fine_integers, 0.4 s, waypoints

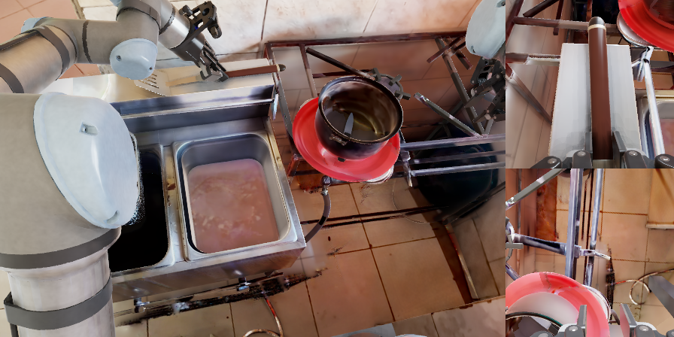R 410 -584 1105, 6 0 -100, -100 -5 -6, 34. L 710 -124 958, 2 -57 -82, -100 -4 0, 22. Camera 74 -27 1630, 46 -16 -87, -20 -98 7
40969,-58433,110477,-22372,21371,-685,3365,70962,-12446,95765,19150,-18391,6040,2200

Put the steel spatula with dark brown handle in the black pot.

40966,-58428,110464,-22381,21372,-690,3325,70872,-12608,98005,19115,-18415,6011,5
